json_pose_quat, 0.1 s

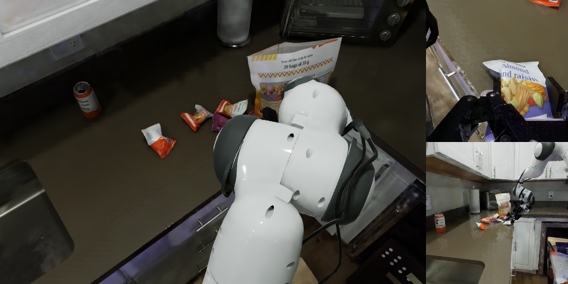R 440 -296 27, 34 75 -56, 91 -42 -1, 55. Camera 1 7 911, 50 -25 -83, -46 -89 0
{"arm": {"position": [0.440, -0.296, 0.027], "rotation": [0.257, -0.745, -0.476, -0.390], "gripper": 0.055}}

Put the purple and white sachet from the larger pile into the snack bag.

{"arm": {"position": [0.445, -0.296, 0.021], "rotation": [0.249, -0.746, -0.480, -0.389], "gripper": 0.014}}
